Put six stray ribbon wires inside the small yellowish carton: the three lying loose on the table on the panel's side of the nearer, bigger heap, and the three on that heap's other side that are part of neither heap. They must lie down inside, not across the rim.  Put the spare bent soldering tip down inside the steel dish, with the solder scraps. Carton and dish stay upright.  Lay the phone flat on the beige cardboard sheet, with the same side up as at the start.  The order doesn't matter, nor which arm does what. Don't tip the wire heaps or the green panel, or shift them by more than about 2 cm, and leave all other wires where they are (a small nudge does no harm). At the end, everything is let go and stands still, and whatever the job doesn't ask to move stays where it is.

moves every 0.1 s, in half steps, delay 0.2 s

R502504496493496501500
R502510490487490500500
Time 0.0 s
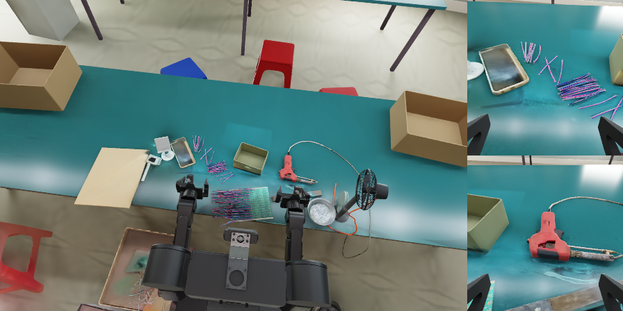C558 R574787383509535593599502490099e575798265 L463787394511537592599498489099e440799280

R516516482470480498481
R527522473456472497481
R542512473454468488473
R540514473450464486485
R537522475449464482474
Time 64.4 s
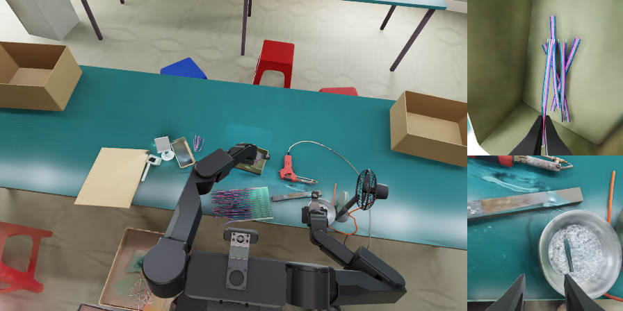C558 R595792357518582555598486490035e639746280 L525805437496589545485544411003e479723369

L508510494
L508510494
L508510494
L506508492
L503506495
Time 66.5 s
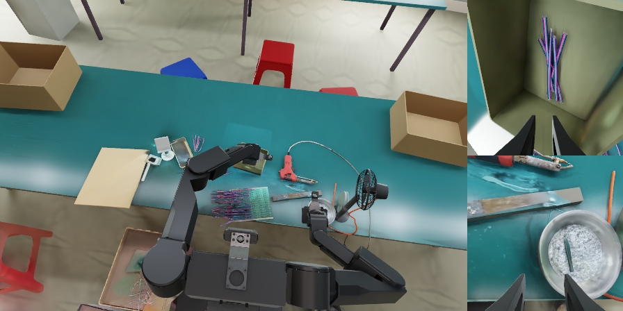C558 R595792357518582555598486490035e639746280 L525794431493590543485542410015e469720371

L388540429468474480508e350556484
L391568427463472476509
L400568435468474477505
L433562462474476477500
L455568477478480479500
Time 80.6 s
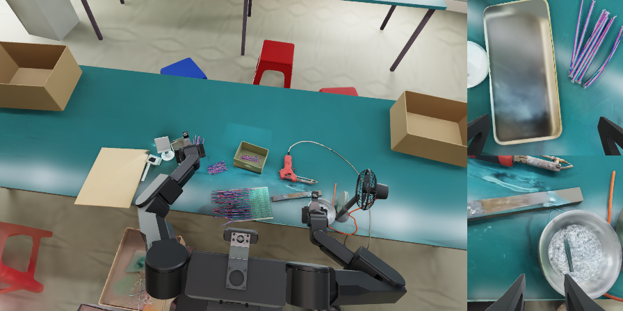C558 R595792357518582555598486490035e639746280 L448803436482588544595503532098e420754352

L497510503
hold
hold
hold
L501510504499498493500
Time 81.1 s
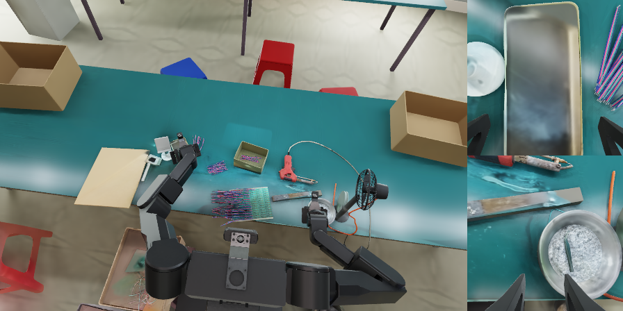C558 R595792357518582555598486490035e639746280 L443807438479588543592503539099e421756352

L498516507498496491500
L495526504496496495500
L495530504
L498526501
L499520498
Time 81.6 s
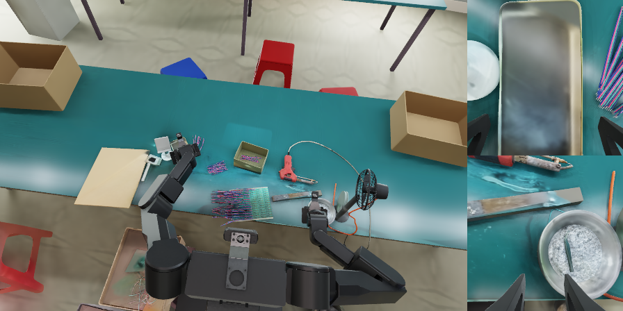C558 R595792357518582555598486490035e639746280 L443810439482589542592500540099e422756352

L497512500499498498481
L500504500500498497481
L503500500500500497460
L503500500500500497460
L503500500499500498460
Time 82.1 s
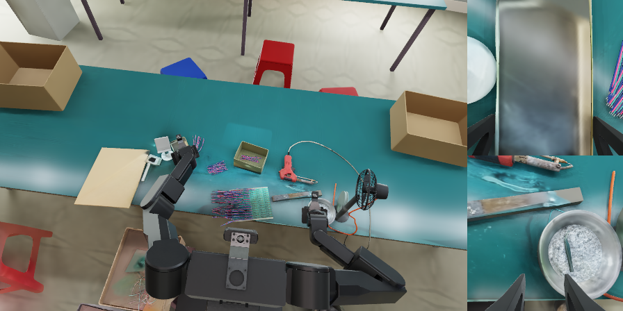C558 R595792357518582555598486490035e639746280 L442813439481589542591500541086e424757352

L503500500499502498460
hold
L504488499
L505476496
L508458494
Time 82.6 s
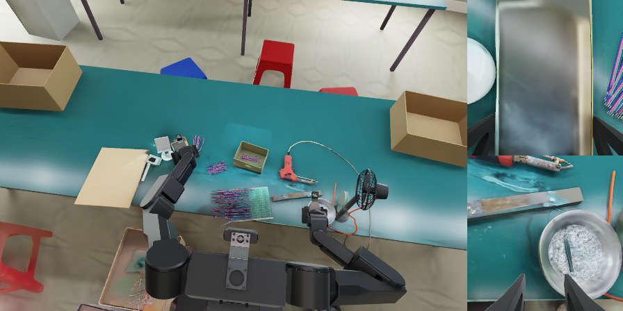C558 R595792357518582555598486490035e639746280 L443813439482589542591499541086e424757352

L511442494
L503444497507502502490
L490448503509502505490
L489464506507502505490
L489472509505502503490
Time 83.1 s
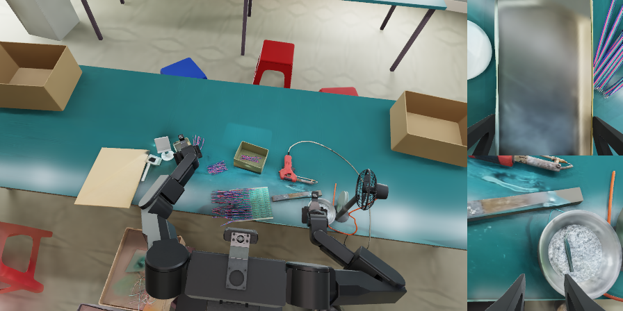C558 R595792357518582555598486490035e639746280 L447809435484591538591498541086e422757352

L488476510505500503490
L486476511505500503490
L486476511505500503490
L486476511505500503490
L489476512507500502490
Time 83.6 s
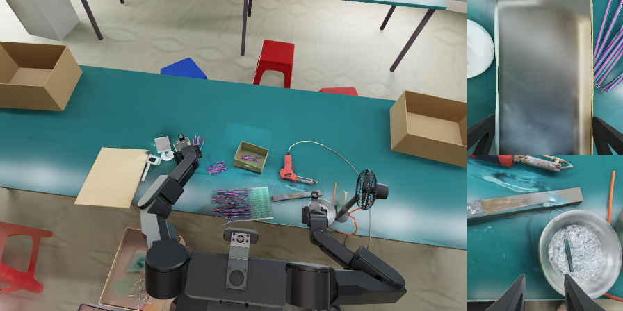C558 R595792357518582555598486490035e639746280 L447808435484591539592499540086e421756352

L494482508
L498492504
hold
hold
hold
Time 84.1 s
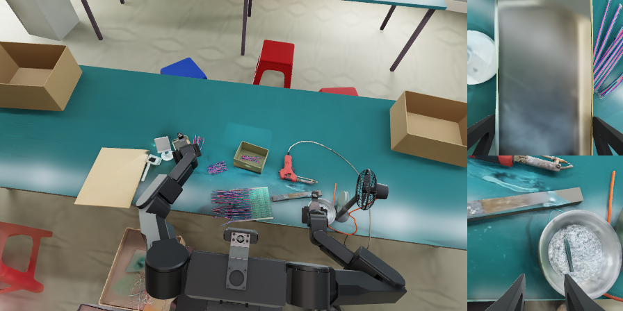C558 R595792357518582555598486490035e639746280 L446805436484590541592499540086e419755351

L501498486500504500490
L503498472498510501490
L511500429498528501490
L521508393498542501490
L518512364498556501490
L514502362498562501490
L487492371500560500490
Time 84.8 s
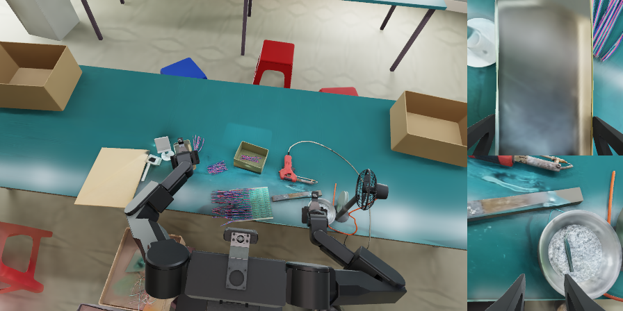C558 R595792357518582555598486490035e639746280 L446803423490589544598500521086e408755342

L460488385502556499490e394460390
L416494413500530500490e410454396
L390500438
L378502471497496500490
L371498494497494500490
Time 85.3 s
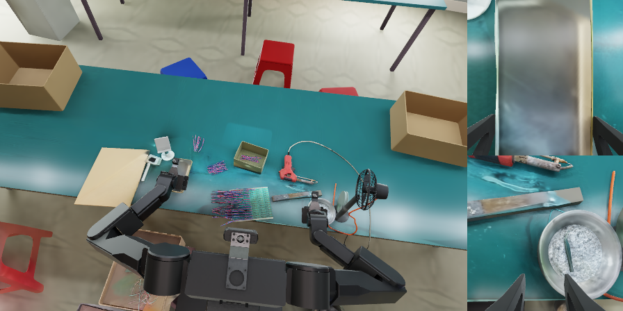C558 R595792357518582555598486490035e639746280 L436803397508589545598501480086e383748319

L361504510498490501490
L346512514497486503490
L344516511494488502490
L345514513494488502490
L341512514496486501490e493490488
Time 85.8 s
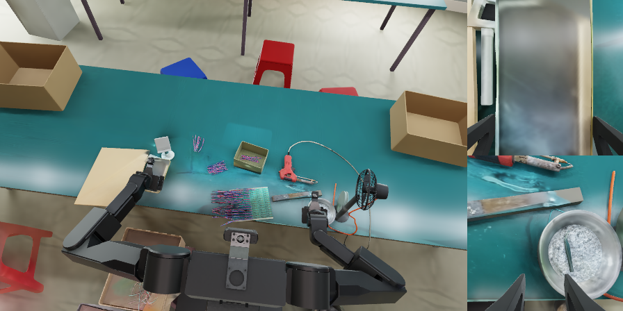C558 R595792357518582555598486490035e639746280 L408801398509588546598501479086e374735308

L342508518498484501490e499498496
L346512517498484501490
L356524514497486500490
L381532515499486498490
L406548512499488498490
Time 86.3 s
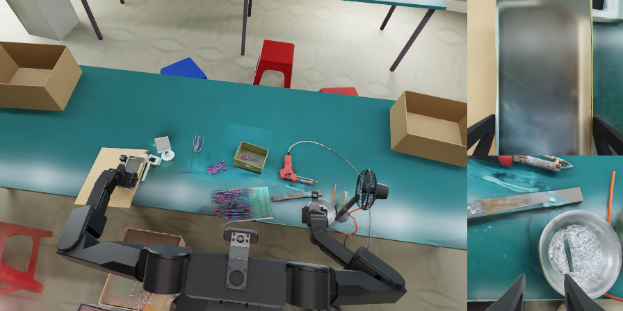C558 R595792357518582555598486490035e639746280 L376802401507589545598502481086e372732307

L451554504495492497490
L472546500495492497490
L487530497
L497524500
L504524499
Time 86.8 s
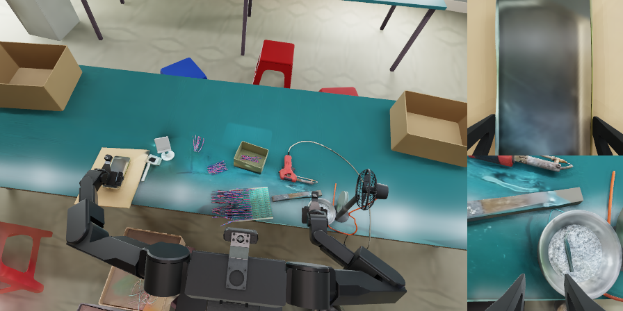C558 R595792357518582555598486490035e639746280 L359807404504589545599503486086e375734314

L508526501
L510520502
L507518499
L507514499
L507514499
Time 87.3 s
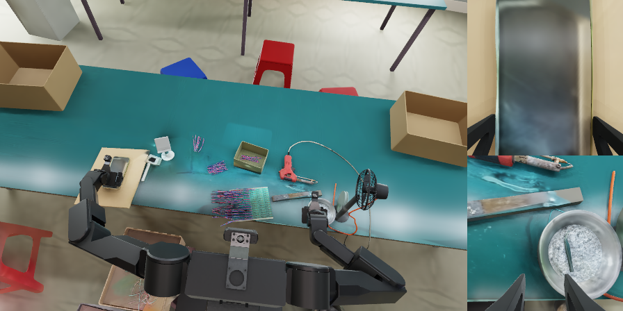C558 R595792357518582555598486490035e639746280 L358809404503589545599503487086e376735315

L507514499
L507514499
L507512499
L504506499
L502504499
L502504499
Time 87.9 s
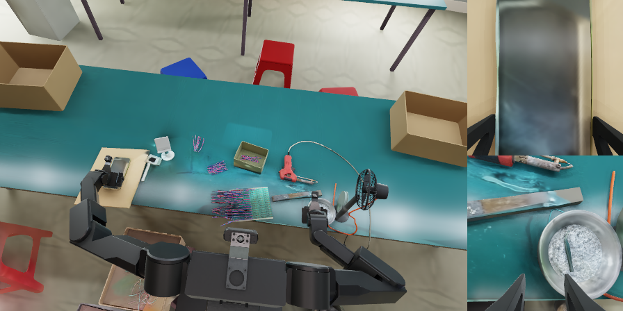C558 R595792357518582555598486490035e639746280 L359810404504589545599502487086e377736316

L502504499
L502504499
L502504499
L502504499
L502504499
L502504499500500500515
L502504499500500500515
L504502499500500500514
hold
L497496497
L496498495
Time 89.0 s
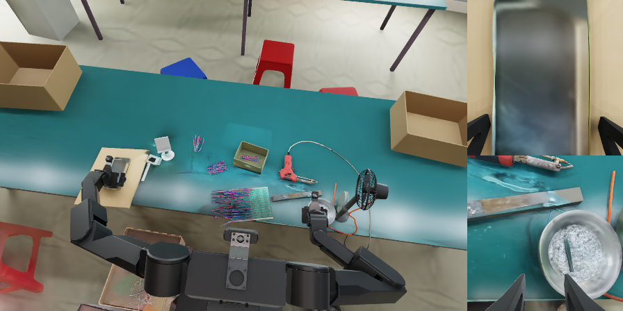C558 R595792357518582555598486490035e639746280 L359811405504589545599502487099e377737316

L497498497
L500484500
L501468502
L500448497
L496430493
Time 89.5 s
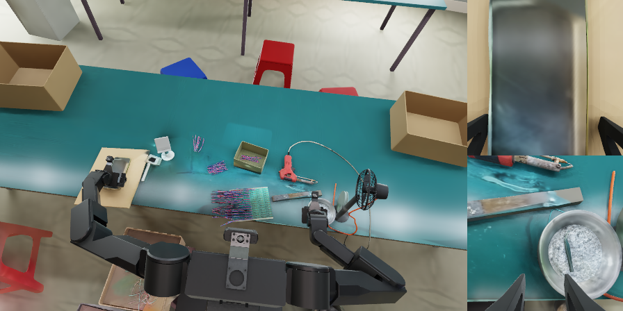C558 R595792357518582555598486490035e639746280 L361811405505590544599501487099e376736315

L503426485
L512428483
L514446486
L511460491
L505478496
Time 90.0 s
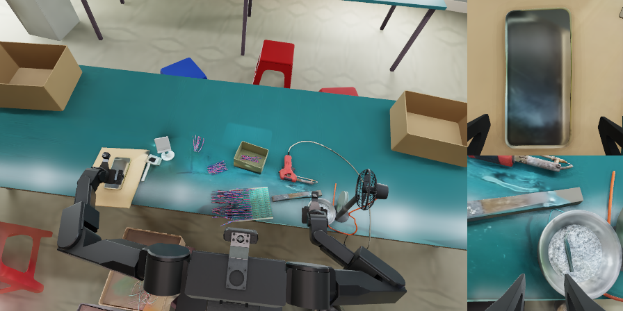C558 R595792357518582555598486490035e639746280 L362798401504590544599501488099e372729308

L497488497
L492490499
L492492499
L492490499
L492490499
L492492499
L497494500
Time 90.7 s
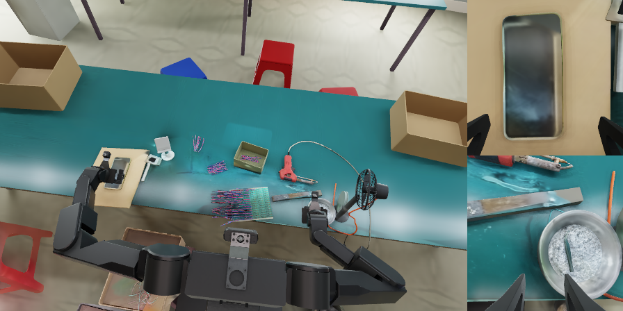C558 R595792357518582555598486490035e639746280 L363795401505589545599501486099e371727306

hold
hold
hold
hold
hold
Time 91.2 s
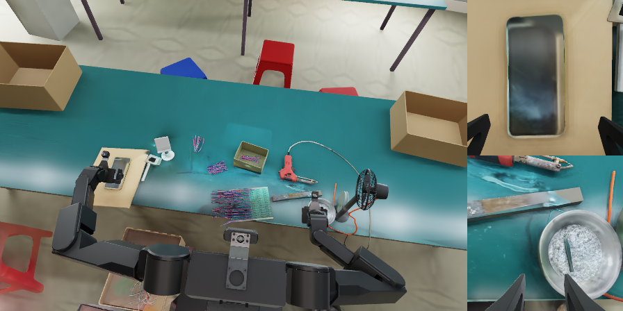C558 R595792357518582555598486490035e639746280 L363794401504589545599502487099e371726306

hold
hold
hold
hold
hold
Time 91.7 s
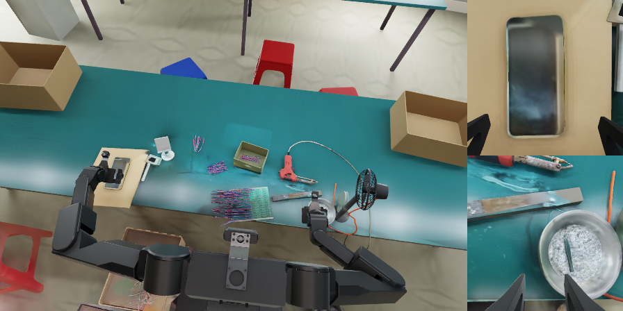C558 R595792357518582555598486490035e639746280 L363794401504589545599502487099e371726306

hold
hold
hold
hold
hold
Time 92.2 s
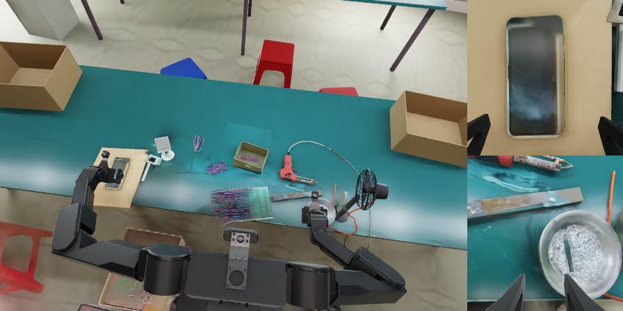C558 R595792357518582555598486490035e639746280 L363794401504589545599502487099e371726306

done
